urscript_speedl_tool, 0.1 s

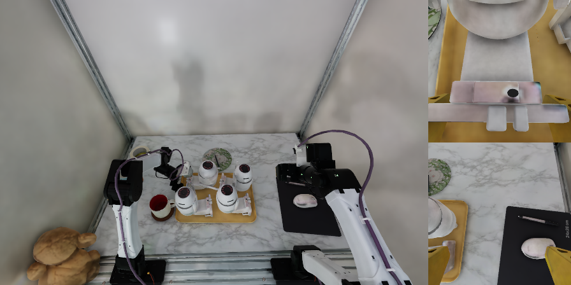R 296 583 401, -1 76 65, 100 0 2, 93. L -149 803 490, 70 71 -5, -6 -1 -100, 88. Camera 841, -2 72 69, 100 2 0

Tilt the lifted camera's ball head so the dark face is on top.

speedl(in_tool([0.000, 0.000, 0.000, 0.00, 0.00, 0.00]), a=5) # right
rq_move(0) # right
speedl(in_tool([0.003, -0.004, -0.003, 0.00, 0.00, 0.00]), a=5) # left
rq_move(0) # left
